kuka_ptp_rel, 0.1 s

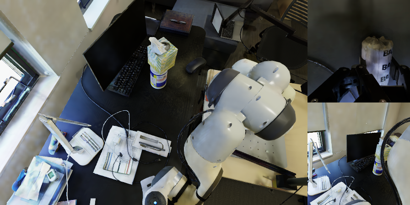R joints 57 39 0 -112 -2 152 71, 329 511 36, 1 0 -100, 19 98 0, 39. Camera 340 475 1015, 10 -44 -89, -98 -22 0

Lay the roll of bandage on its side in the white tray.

PTP_REL {A1 -0.63, A2 -2.42, A3 0.11, A4 -1.74, A5 0.08, A6 -0.75, A7 -0.86}
GRIP(0.1)
